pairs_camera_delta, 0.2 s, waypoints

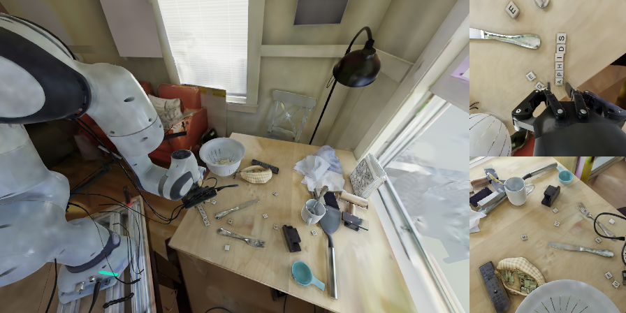R -183 240 759, 2 73 69, -87 35 -35, 43. Camera 709, -2 -73 -68

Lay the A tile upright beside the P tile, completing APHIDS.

position x=-2 y=-46 z=-52 rotation rx=-0.8 ry=-0.1 rz=-0.4 grip=-1
